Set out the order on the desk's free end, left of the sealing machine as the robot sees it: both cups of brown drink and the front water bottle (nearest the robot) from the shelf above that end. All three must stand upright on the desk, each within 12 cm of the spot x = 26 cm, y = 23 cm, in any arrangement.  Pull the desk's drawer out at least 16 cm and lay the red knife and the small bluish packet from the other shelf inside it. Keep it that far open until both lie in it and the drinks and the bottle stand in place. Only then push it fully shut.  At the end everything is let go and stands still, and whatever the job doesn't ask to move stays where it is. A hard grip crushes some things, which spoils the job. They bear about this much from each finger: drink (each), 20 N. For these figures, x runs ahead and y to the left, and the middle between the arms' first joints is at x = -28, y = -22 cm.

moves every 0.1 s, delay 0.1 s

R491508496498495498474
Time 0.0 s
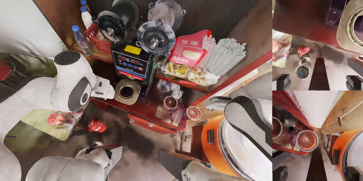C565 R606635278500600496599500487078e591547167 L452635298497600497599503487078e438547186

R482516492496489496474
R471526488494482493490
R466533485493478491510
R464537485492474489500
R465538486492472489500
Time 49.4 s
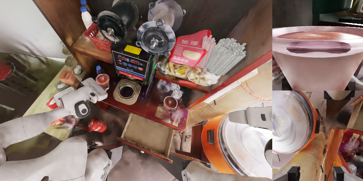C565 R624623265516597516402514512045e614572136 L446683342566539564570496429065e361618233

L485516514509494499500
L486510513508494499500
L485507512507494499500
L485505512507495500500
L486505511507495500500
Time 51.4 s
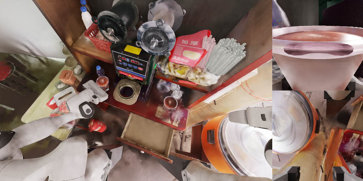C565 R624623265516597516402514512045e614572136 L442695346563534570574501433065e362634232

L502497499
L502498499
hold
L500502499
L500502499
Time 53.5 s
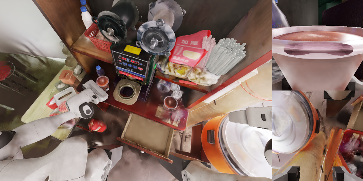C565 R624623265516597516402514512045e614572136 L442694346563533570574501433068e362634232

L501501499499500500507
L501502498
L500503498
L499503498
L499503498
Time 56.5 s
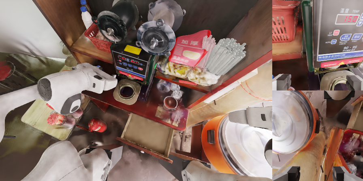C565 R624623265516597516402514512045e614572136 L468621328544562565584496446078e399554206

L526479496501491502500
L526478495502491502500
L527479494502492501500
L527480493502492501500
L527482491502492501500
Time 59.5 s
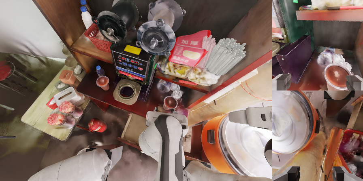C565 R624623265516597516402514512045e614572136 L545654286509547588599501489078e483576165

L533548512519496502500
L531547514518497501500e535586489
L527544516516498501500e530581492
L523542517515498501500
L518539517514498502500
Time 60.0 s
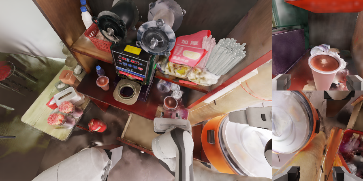C565 R624623265516597516402514512045e614572136 L556672284508536593600498492078e494597160

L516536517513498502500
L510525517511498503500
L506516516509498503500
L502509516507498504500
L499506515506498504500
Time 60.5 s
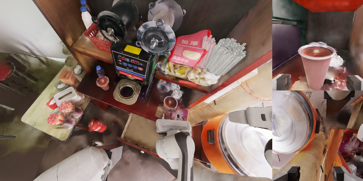C565 R624623265516597516402514512045e614572136 L561681285509529595600497492078e498611159

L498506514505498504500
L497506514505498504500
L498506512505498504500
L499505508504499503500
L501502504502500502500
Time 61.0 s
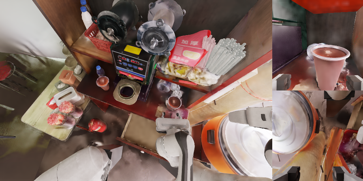C565 R624623265516597516402514512045e614572136 L561682288506525597600499494078e499613160

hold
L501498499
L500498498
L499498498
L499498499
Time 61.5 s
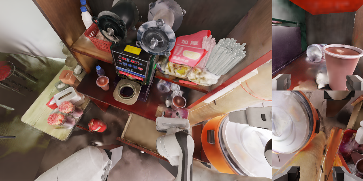C565 R624623265516597516402514512045e614572136 L561683289506523597600500493078e500616160

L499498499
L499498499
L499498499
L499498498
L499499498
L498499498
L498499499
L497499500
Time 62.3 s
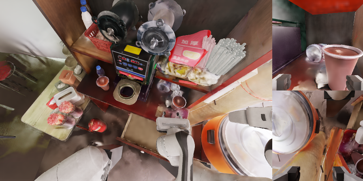C565 R624623265516597516402514512045e614572136 L562682289507524597600500493078e500615160

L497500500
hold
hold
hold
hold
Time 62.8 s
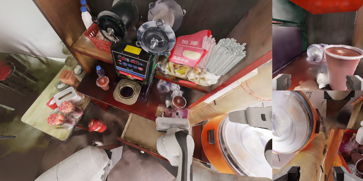C565 R624623265516597516402514512045e614572136 L561682289506524597600500494078e500615161

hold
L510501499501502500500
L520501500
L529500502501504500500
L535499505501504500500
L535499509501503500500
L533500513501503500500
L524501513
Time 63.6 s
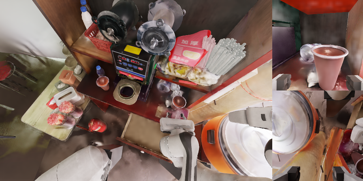C565 R624623265516597516402514512045e614572136 L569681287510525596599499490078e501615162

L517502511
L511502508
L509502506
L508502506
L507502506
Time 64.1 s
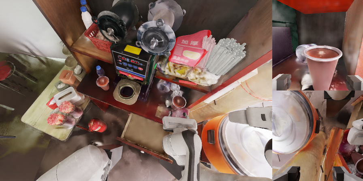C565 R624623265516597516402514512045e614572136 L572681288511526596599499489078e503615164

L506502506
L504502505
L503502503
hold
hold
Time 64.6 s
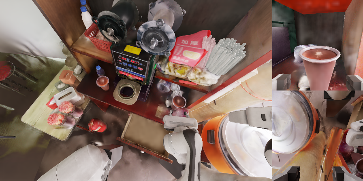C565 R624623265516597516402514512045e614572136 L574682290512524596599500488078e504616165

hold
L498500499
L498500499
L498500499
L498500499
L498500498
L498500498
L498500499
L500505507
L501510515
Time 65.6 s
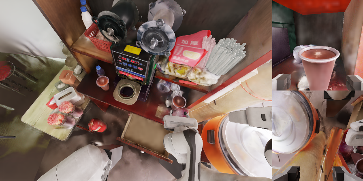C565 R624623265516597516402514512045e614572136 L574682290512524596599500488078e505617166

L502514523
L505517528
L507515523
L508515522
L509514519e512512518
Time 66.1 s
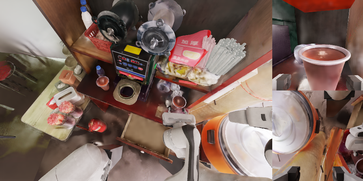C565 R624623265516597516402514512045e614572136 L573685297509523597600500491078e508620170

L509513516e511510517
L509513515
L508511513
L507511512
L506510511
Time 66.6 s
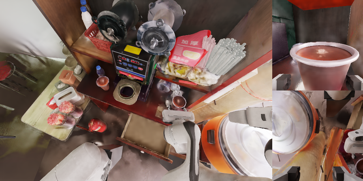C565 R624623265516597516402514512045e614572136 L575687302509523597600500490078e511622174

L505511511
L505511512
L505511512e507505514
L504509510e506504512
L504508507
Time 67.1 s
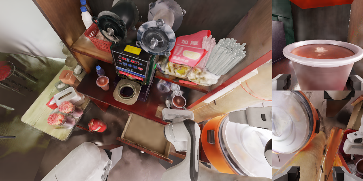C565 R624623265516597516402514512045e614572136 L575689304510522597599500490078e512623176

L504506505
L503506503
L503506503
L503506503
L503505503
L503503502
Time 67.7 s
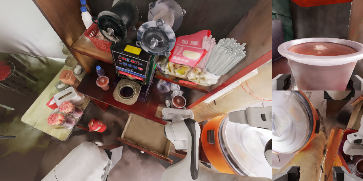C565 R624623265516597516402514512045e614572136 L575690305511523597599500489078e513623178

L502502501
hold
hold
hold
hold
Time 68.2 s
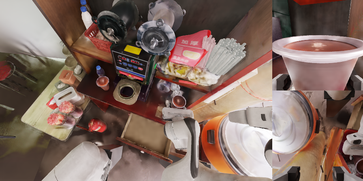C565 R624623265516597516402514512045e614572136 L576691306511524596599500488078e513624179

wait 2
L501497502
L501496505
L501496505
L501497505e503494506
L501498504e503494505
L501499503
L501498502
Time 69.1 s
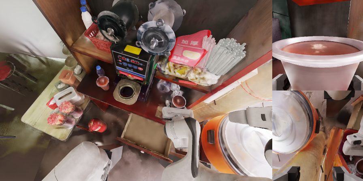C565 R624623265516597516402514512045e614572136 L576691307512524596599500488078e514624179

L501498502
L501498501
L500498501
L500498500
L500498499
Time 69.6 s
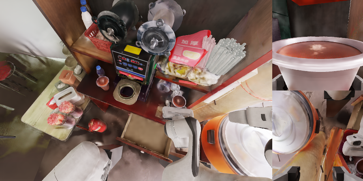C565 R624623265516597516402514512045e614572136 L577691307512524596599500488078e514624180

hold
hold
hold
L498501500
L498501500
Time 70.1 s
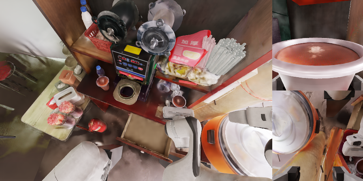C565 R624623265516597516402514512045e614572136 L577690307512524596599499488078e514622180

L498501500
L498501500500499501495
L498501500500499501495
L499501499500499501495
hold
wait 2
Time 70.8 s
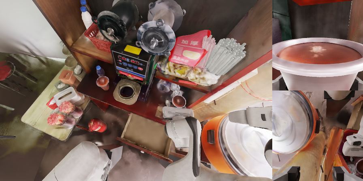C565 R624623265516597516402514512045e614572136 L577690307511524596599499489071e514622180

hold
hold
hold
hold
hold
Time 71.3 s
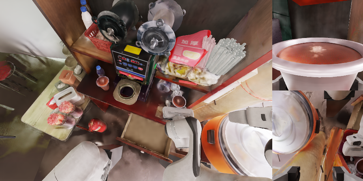C565 R624623265516597516402514512045e614572136 L576690307511524596599500489071e514622180

hold
L500500500500500500495
L500500500500500500508
hold
hold
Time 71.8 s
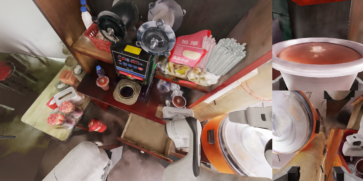C565 R624623265516597516402514512045e614572136 L577690307511524596599500489071e514621180

hold
L500489500
L500478500
L492462498
L483447497500498499500
L468431492501497499500
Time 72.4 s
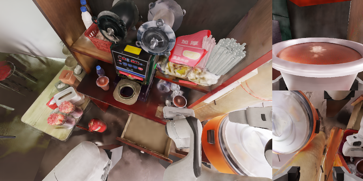C565 R624623265516597516402514512045e614572136 L577687307510525596599501489071e514618180

L457423486500496499500
L447420481499496499500
L441420479498496499500
L437422480498497499500e455446463
L436424481497497498500e452448465
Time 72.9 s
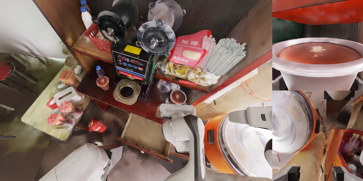C565 R624623265516597516402514512045e614572136 L563661305505522598600502495071e506603171

L436425484497498498500
L437425486497498498500
L438426489497499498500
L438428490497499497500
L439430491497500497500
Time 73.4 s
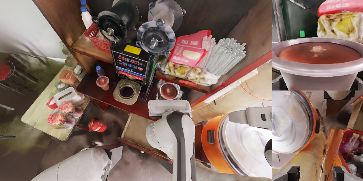C565 R624623265516597516402514512045e614572136 L541634302499522598600502501071e490586162

L440431491498501497500
L443433491498502497500
L445435490499503497500
L448437490499505497500e438486483
L450438490500506496500
